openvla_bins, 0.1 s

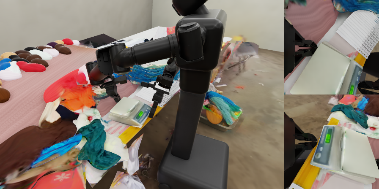R 55 131 1057, -34 93 16, 20 -10 98, 0. L -159 47 1199, 32 67 67, 4 70 -71, 0. Camera 736, 0 -83 -56

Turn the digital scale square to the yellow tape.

127 128 127 127 130 129 0 129 127 129 128 131 129 0
